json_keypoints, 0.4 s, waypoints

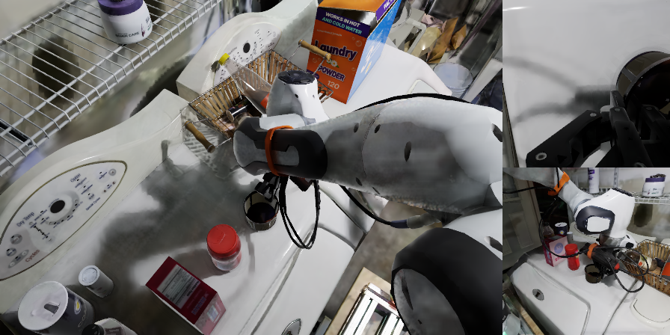R 398 -216 36, -2 16 -99, -3 99 17, 6. Camera 175 163 790, 34 -46 -82, -79 -61 1
{"arm": {"points": [399.6, -235.6, 154.8, 398.0, -228.6, 34.4, 397.3, -203.1, 38.6]}}

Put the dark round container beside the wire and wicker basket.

{"arm": {"points": [395.1, -230.5, 150.0, 394.7, -221.1, 29.9, 393.8, -201.3, 33.2]}}
